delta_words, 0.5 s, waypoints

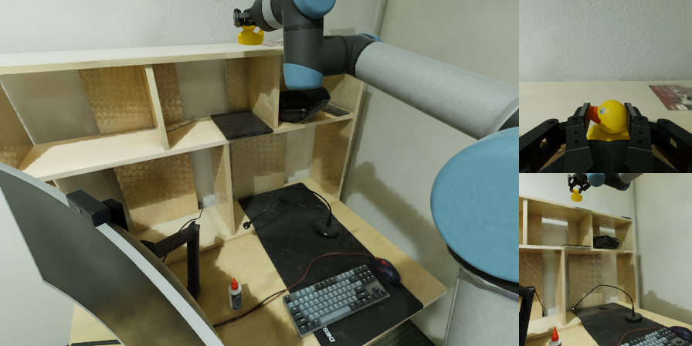R -30 16 763, -44 17 88, 90 0 44, 39. Camera 857, 0 54 84, 100 0 0

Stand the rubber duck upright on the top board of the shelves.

R left 45 away 105 ccw 1 close 39
